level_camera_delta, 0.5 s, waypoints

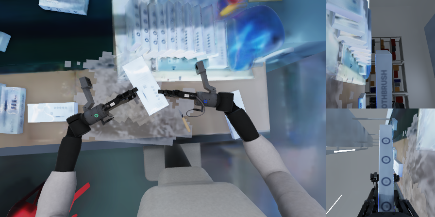R -4 566 77, -99 0 13, 0 100 0, 29. L -109 569 80, 87 1 50, 1 -100 1, 48. Camera 701, 0 100 2, 100 0 0

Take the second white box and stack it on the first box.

R500500500500500500485 L515497509501499499466
